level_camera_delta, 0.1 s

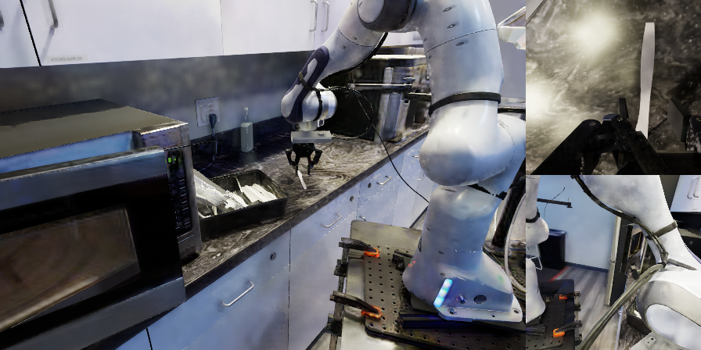R 147 462 1054, 1 100 -2, -100 1 -6, 42. Camera 497, 0 41 91, 100 1 0

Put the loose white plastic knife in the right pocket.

R495516513502500501499
